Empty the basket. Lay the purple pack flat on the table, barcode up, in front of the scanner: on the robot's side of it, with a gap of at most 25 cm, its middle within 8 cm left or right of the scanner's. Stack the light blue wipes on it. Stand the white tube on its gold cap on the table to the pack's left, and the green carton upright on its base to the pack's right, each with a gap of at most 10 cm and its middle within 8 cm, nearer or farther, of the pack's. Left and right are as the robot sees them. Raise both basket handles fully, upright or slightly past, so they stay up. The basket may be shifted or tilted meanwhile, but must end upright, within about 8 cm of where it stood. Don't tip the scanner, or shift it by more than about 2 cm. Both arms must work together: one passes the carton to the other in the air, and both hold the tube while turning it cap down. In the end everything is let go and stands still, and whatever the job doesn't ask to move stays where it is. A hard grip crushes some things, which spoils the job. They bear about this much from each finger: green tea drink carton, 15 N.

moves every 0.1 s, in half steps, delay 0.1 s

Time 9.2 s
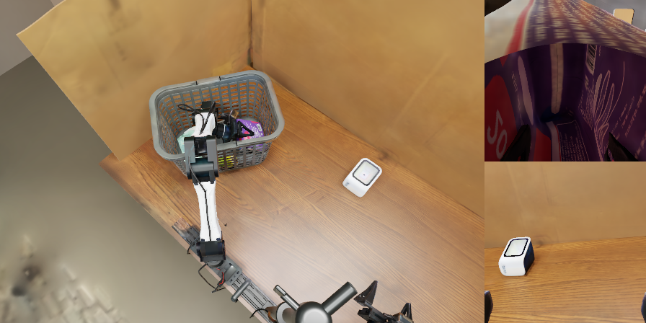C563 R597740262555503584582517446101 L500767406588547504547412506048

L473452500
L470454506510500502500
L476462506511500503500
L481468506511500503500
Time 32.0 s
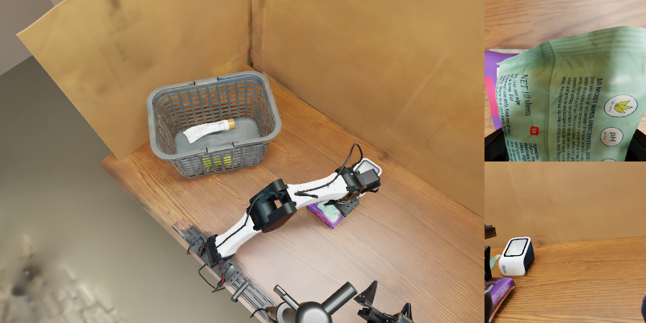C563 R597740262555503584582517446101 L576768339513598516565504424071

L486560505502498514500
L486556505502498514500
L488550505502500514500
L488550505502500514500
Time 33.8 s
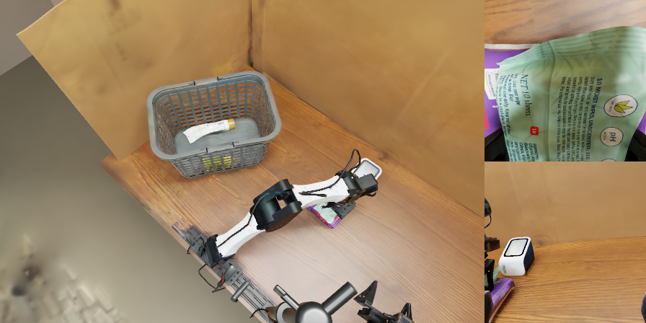C563 R597740262555503584582517446101 L574775339507598517564508424071

L497454503499500499517
L498414510498504491510
L502376520495506483500
L499338534496512469500
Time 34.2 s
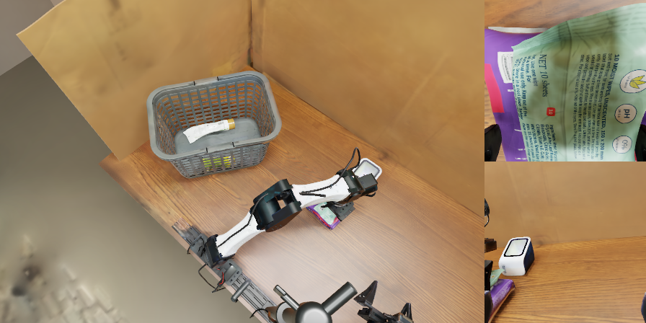C563 R597740262555503584582517446101 L570772338500599514563511423087

L491308552496514457500
L475294564498516453500
L463298566501520450500
L450316567506522454500
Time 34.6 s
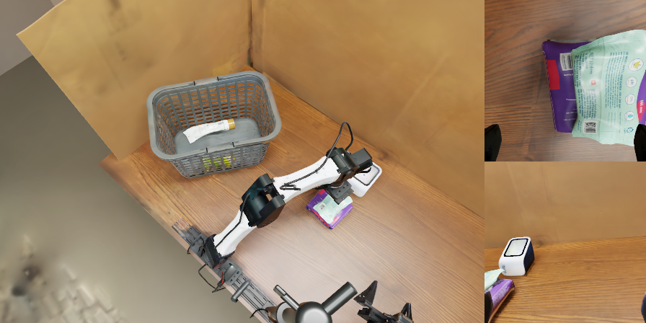C563 R597740262555503584582517446101 L565748350515598513562501421087

L439330567509522457500
L430336569516522461500
L425340572522522461500
L416346571527520464495
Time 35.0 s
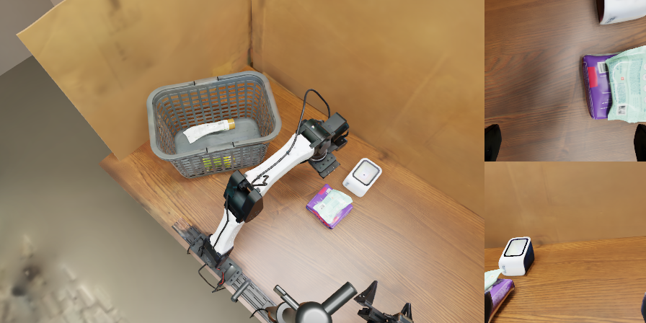C563 R597740262555503584582517446101 L552730365529594517558497419087

L408352571533520467495
L399366571534518472495
L394378570535516476500
L385398567533514483500
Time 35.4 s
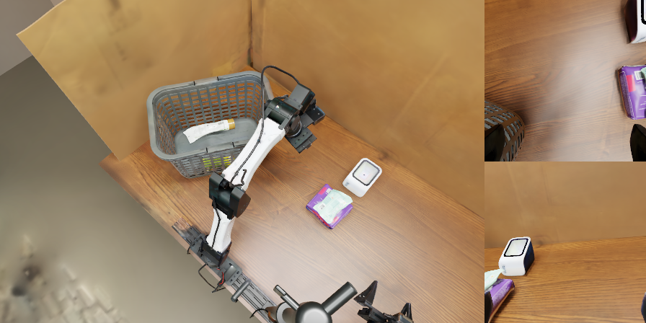C563 R597740262555503584582517446101 L534716381537588528557503418081

L383412564533512489500
L380434558530514497495
L380450556528518501495
L380480550521522508500
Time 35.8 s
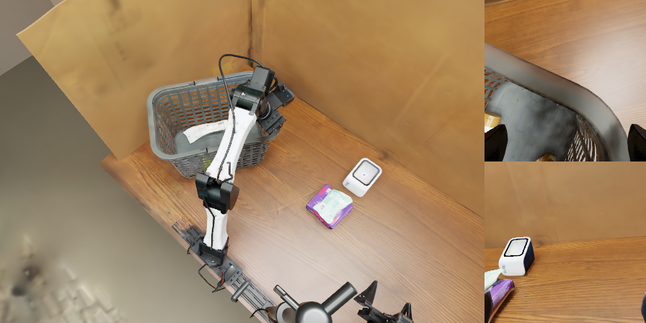C563 R597740262555503584582517446101 L515713394535586537558511419078

L382506549515526513500
L388536540508532517500
L390558533502534520500
L393574514493538520500
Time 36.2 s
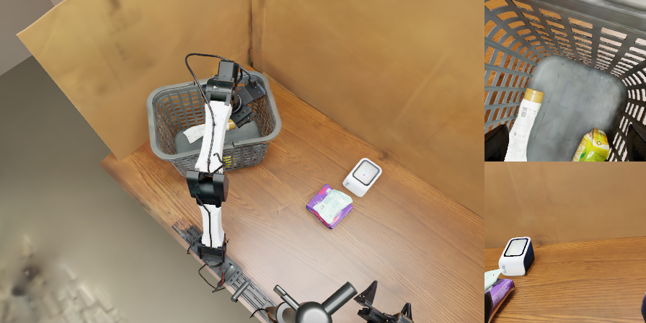C563 R597740262555503584582517446101 L489719403527589538550520416077

L395586501488540519500
L400596480479540516500
L402598465475538514500
L414584454477534510500
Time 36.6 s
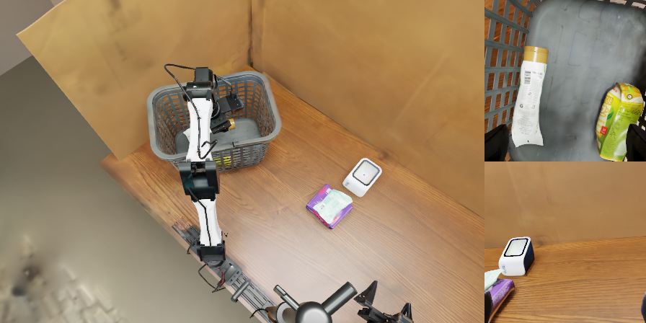C563 R597740262555503584582517446101 L470737401522595521535513407077

L424572450477530507500
L448548455481524503500
L466532466487518501500
L485512481496512498500
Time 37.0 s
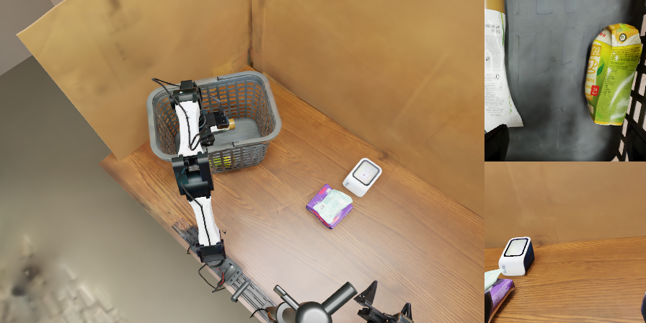C563 R597740262555503584582517446101 L460748394518598507524503403077

L493500490499508496500
L499492496502504496500
L499490499503502494500
L499490499502502493500
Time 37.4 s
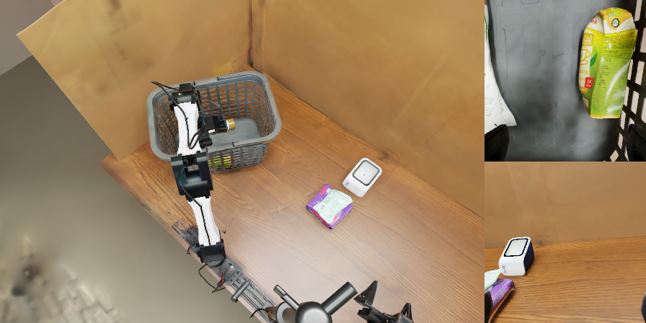C563 R597740262555503584582517446101 L459749393518598505521501402077

L500490497502500493500
L503490500503500494500
L507490505503500494500
L508490503503500494500
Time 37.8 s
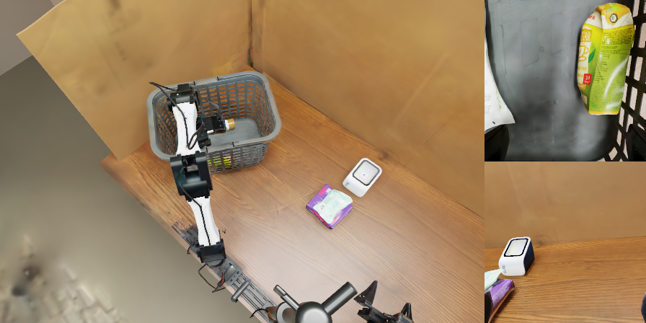C563 R597740262555503584582517446101 L458749392519598505521501402077

L506490503
L503492503
L501492504
L498492504
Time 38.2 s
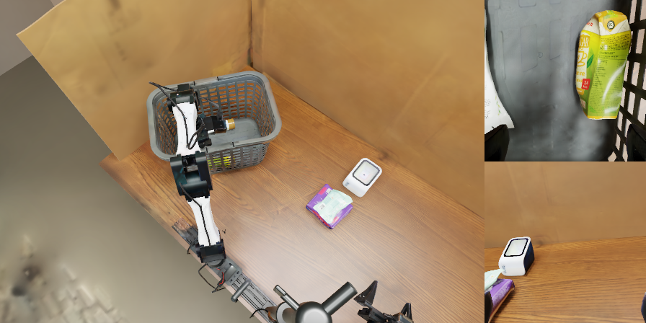C563 R597740262555503584582517446101 L459749392521598505520500402077

L498492504
L499494501
hold
hold
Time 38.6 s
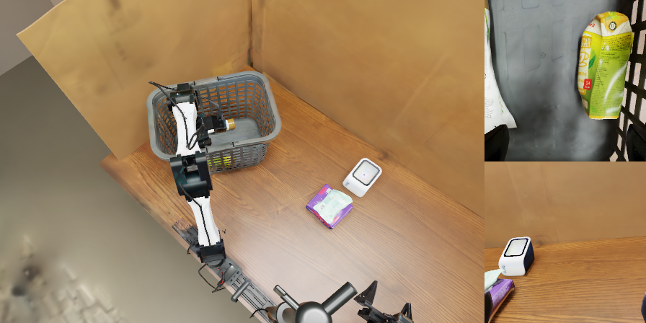C563 R597740262555503584582517446101 L459748393521598506520501402077

hold
L491530478494504497495
L484562455489506494495
L481586438485508492495
L486586437488510492495
L495570453493510495495
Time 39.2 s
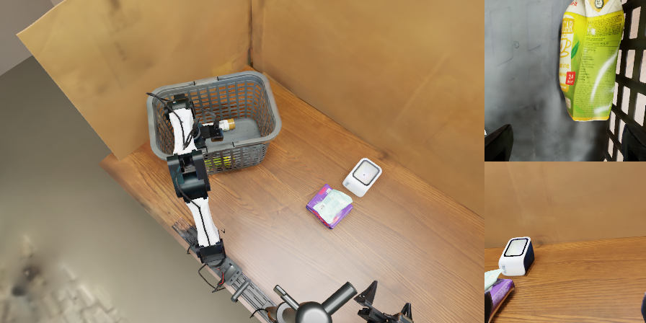C563 R597740262555503584582517446101 L456761385524597497519492402069

L503558468497508497495
L508548482500506497495
L508542488500504497495
L509540489500504497495
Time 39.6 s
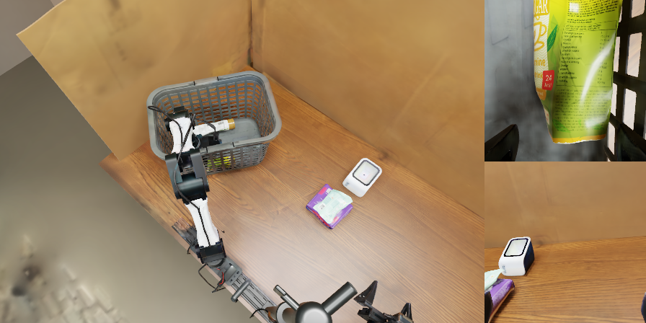C563 R597740262555503584582517446101 L455770382525597496516491402062

L510544491499502499495
L510546491496502498495
L512546489
L510544488494502497500
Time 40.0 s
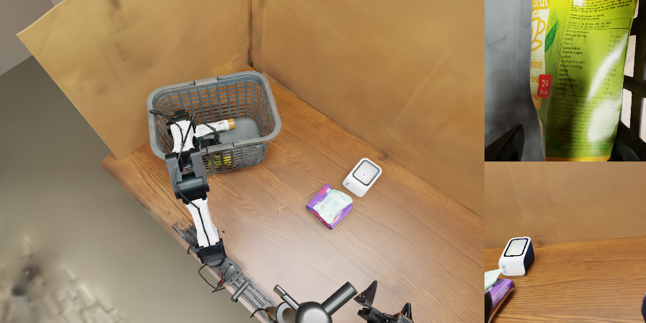C563 R597740262555503584582517446101 L455773383525597499516494401056

L511542485492502497500
L512536484492502497500
L512534486492502497500
L511532485492502497495
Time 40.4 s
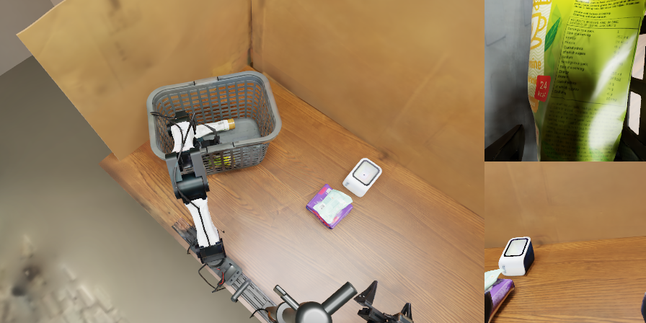C563 R597740262555503584582517446101 L456775383525597499516495401056

L511530485492502497495
L511530485492502497495
L511530485492502497495
L508526488493500498495
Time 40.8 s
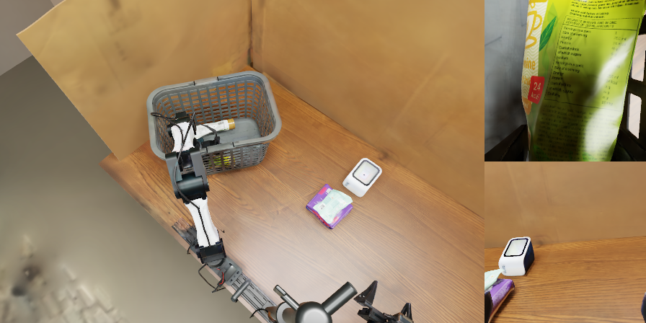C563 R597740262555503584582517446101 L456777382526597497516493402048

L506516492494500500495
L505508493497500500495
L503506494497500500495
L503506494
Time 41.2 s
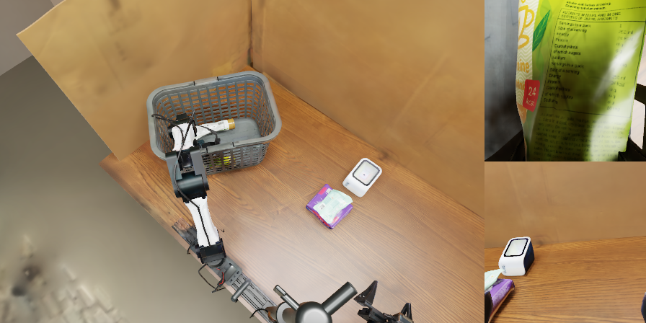C563 R597740262555503584582517446101 L456778382526597497516492402042

L503504494
L503504494
L503504494
L502504496
L502502496
L500480506
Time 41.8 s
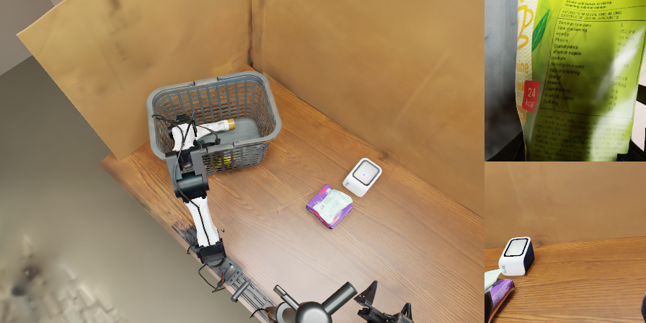C563 R597740262555503584582517446101 L456779382526596497516492402041

L498460513
L494438529507500502500
L486418553521500505500
L483410567529500508500
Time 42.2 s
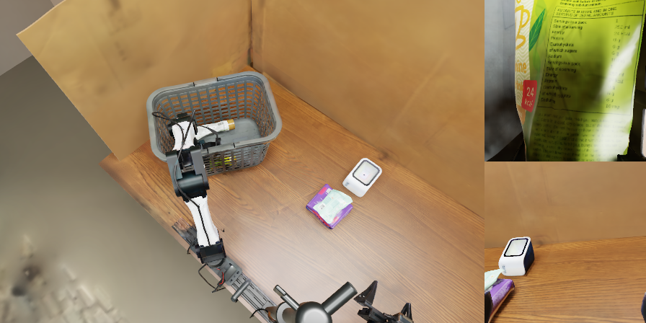C563 R597740262555503584582517446101 L457775382527596493515489402040

L481408569532500508500
L483418559529500508500
L485426549527498505500
L489438535521498505500
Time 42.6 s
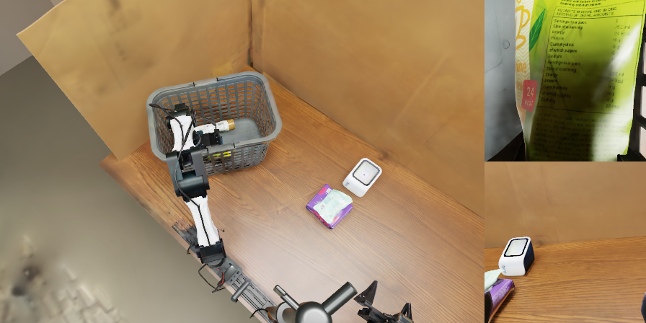C563 R597740262555503584582517446101 L455769388525597501515497401040

L489444529520498504500
L490446525518498505500
L490446525517498504500
L490446525517498504500
L490446525518498505500
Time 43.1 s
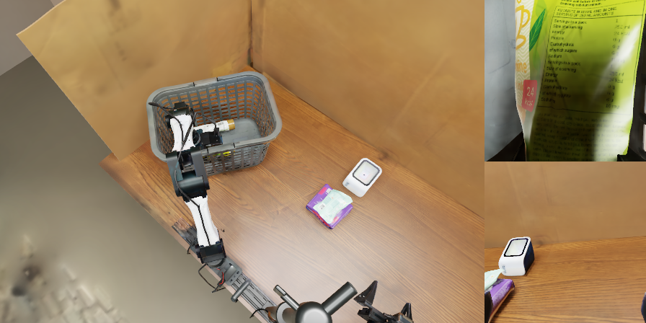C563 R597740262555503584582517446101 L455767389524597502515498401040

L492454521517498504500
L494464514511498503500
L495478507507500502500
L497492503
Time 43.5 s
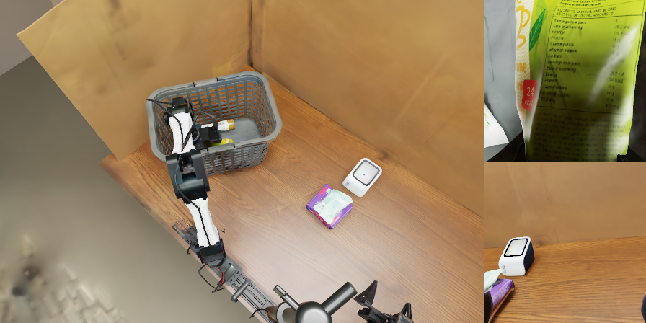C563 R597740262555503584582517446101 L454762392523597509516505401040

hold
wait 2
L499502499500500500495
L499502499500500500495
L500502497500500500495
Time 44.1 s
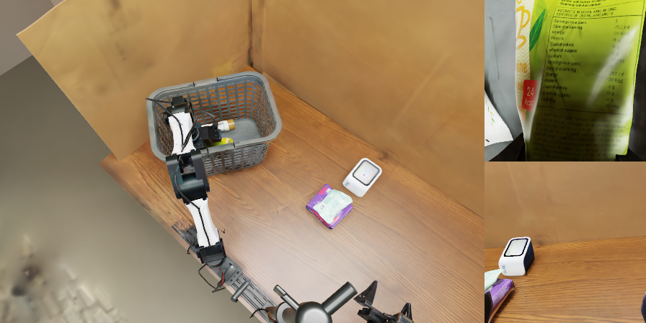C563 R597740262555503584582517446101 L454761392523597509516506401039

L500502497499500499495
L502502496497500500495
L501502499500500500508
hold
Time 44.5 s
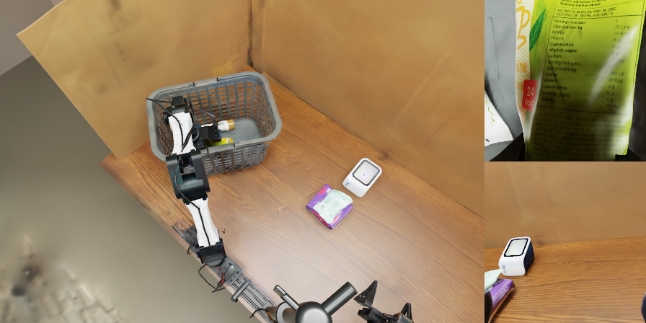C563 R597740262555503584582517446101 L454761392523597509516506401039

hold
L500502497
L502504496
L500504497
L502504496
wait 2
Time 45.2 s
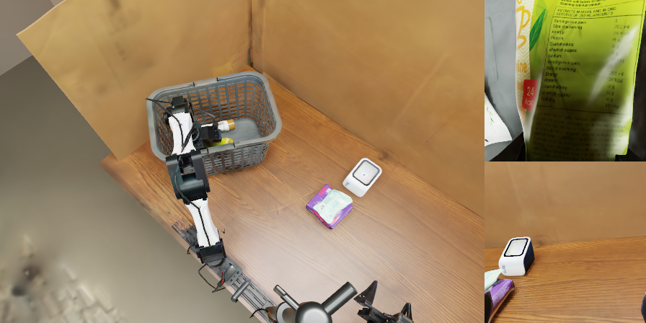C563 R597740262555503584582517446101 L455762392523597509516505401039

hold
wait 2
L513450523516498494500
L528400545530498489500
L546356556546498482500
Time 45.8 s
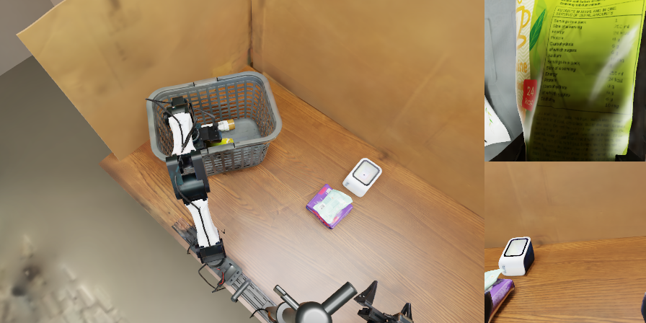C563 R597740262555503584582517446101 L455758393524596513517509402039

L564332558553502478500
L586334535552508474500
L597344523549514471500
R473486524497484511500 L608356499547520468500
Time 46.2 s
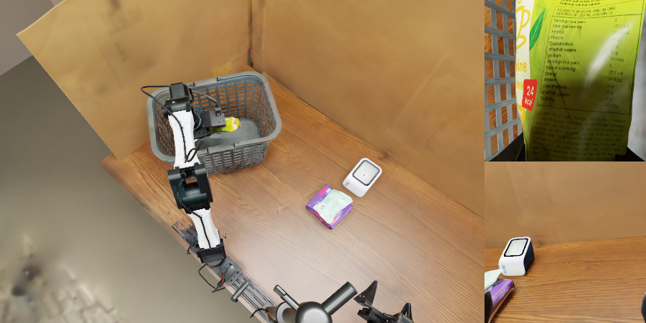C563 R597740262555503584582517446101 L465733399533586538516534407039

R448470547493470520500 L614360482545524467500
R429452565492460527495 L622376456538530465500
R423438567494458529495 L627398438531534463500
R425442569493460531491 L629426422523538463500
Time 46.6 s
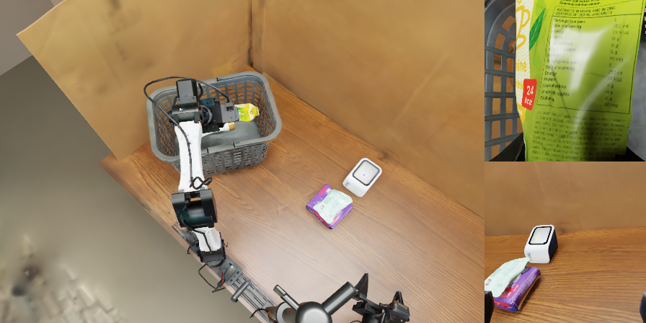C563 R588736270537515592589523460096 L483710393551568553511556418039

R422444572493462531493 L631444412517542463500
R420444573492464529490 L630472400510546461500
R422444572493466528493 L628490394505550461500
R423444573492470527491 L621524389494550464500
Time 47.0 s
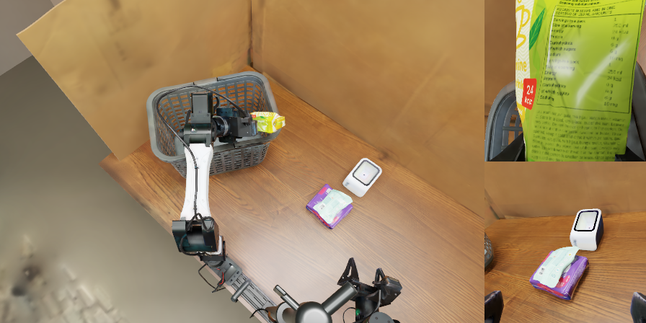C563 R575729282515526595591534476083 L503703377573550546503565424039

R422446572492472527493 L617544390487552468500
R420446573493476525494 L608572393480550472500
R423444573495478524500 L599586398476548476500
R425444572496482522500 L588602401471546480500
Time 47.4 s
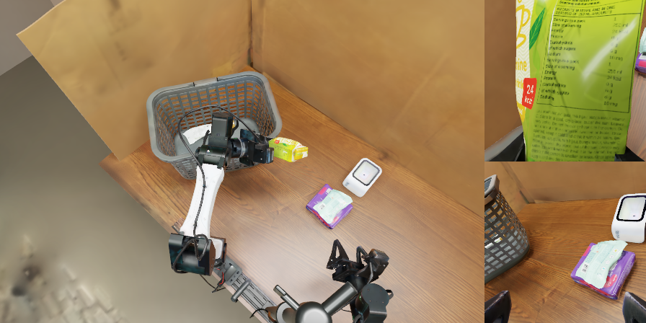C563 R562723295497533594589544487075 L521713359589540522491563423039

R426444570496484520500 L579608403468544483500
R432450562498488518500 L566604412469538487500
R442452556499492517500 L554594420472532490500
R459464541498496513500 L539570442475524493500
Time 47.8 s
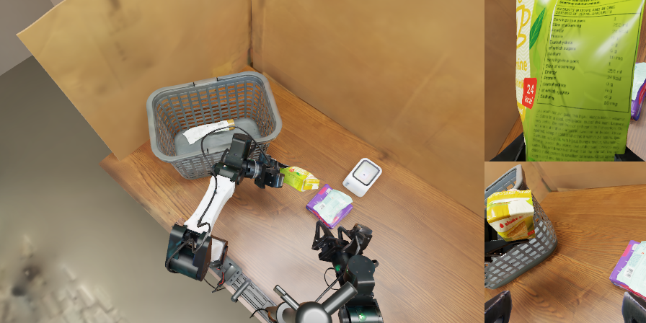C563 R551717306485536592586551494075 L532730345594534499479556420039

R472470531500498508500 L529556457478518496500
R486476518 L518536478483510499500
R493480510 L510524488484506501500
R497482506 L509516495489504500500
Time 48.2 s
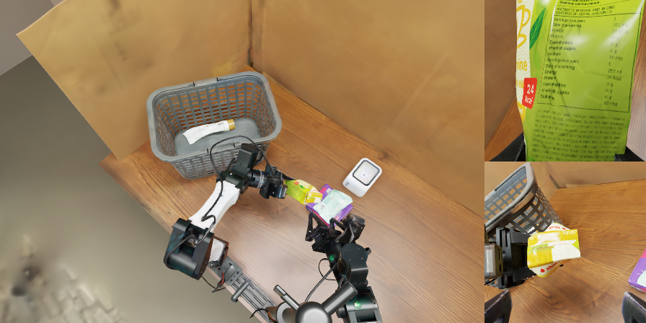C563 R548716309483537591584554494075 L534735340594533492475552418039

R497482506 L509514498490504501500
R497482506 L507516496490504501500
R497482506 L507514496490504501500
R496486504 L506510497493504501500
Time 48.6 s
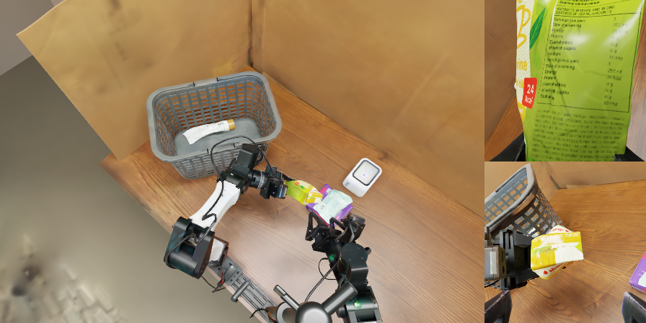C563 R547714309483536592584554494075 L535736340594532490474550417039

R497494503 L504506499
hold
hold
hold
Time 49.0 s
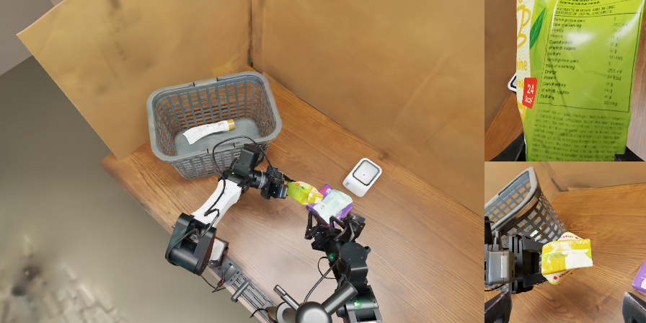C563 R547714310483536592584554494075 L535737339594532489473548417039

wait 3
L500496503
L500496503
L500496503
L500494503
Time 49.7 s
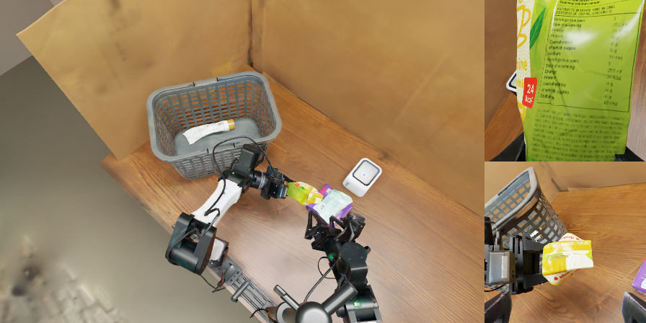C563 R547714310483536592584554494075 L535737339594532488473547416039

L500494503
L500494503
L500496503
hold
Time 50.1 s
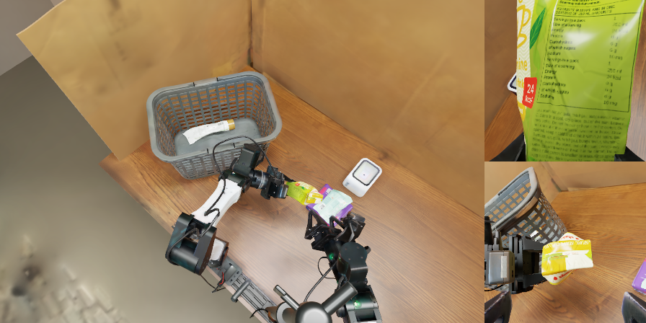C563 R547714310483536592584554494075 L536737339594532488473548417039

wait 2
R493512525499500501500
R489526550497500503500
R487534566
R489534565496502504500
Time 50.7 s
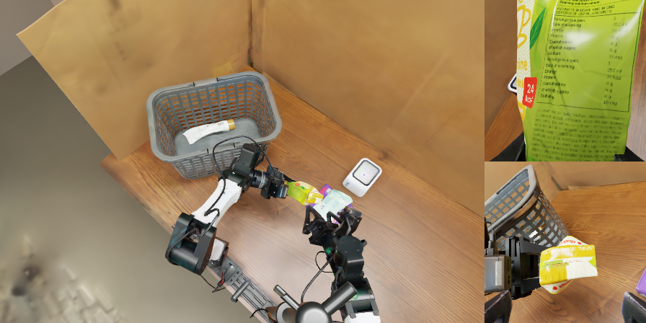C563 R545718316483538591583555493075 L536737339594532488473549417039

R489520553
R492508545
R496502531
R499500523
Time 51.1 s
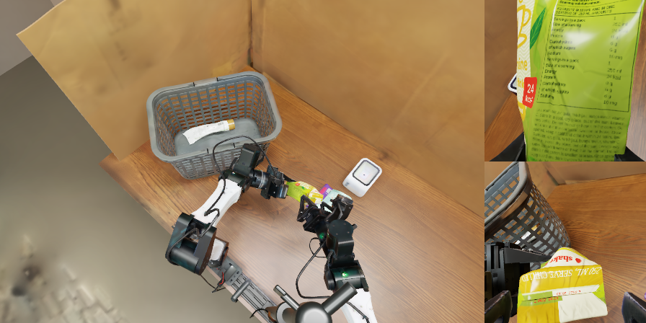C563 R544722324482539590583556492075 L536737339594532488473549417039

R499498514504500502495
R500496508504500502495
R501496504503500500495
R500496503503500500495
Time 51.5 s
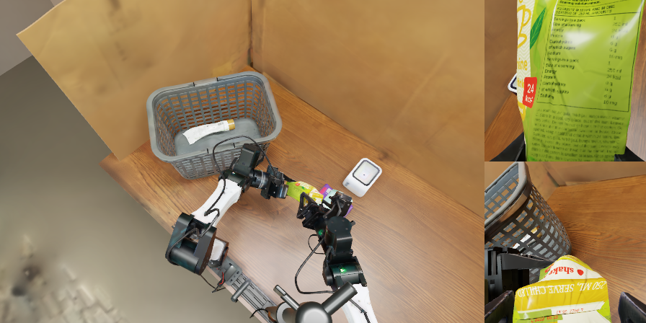C563 R544722326482538591583556492070 L536737339594532488473549417039

R500496503503500500495
R501496504503500500495
R501498501501500501495
R501500501500500500495
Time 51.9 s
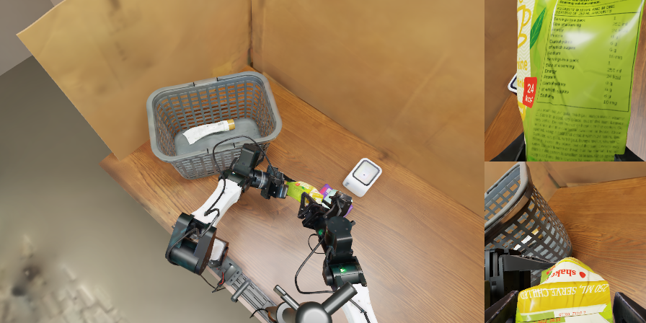C563 R544721326482538591583556493061 L536737339594532488473549417039

R501500501500500500495
R501500501500500500495
R500498500500500500495
R500498500500500500495
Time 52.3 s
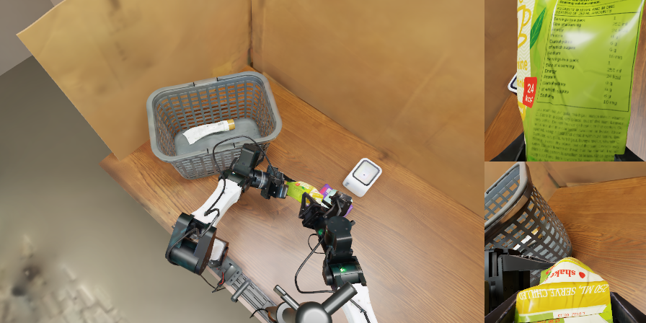C563 R543722326482538591583556493054 L536737339594532488473549417038

R500498500500500500495
R500500500500500500495
R500500500500500500495
R501500499500500500495
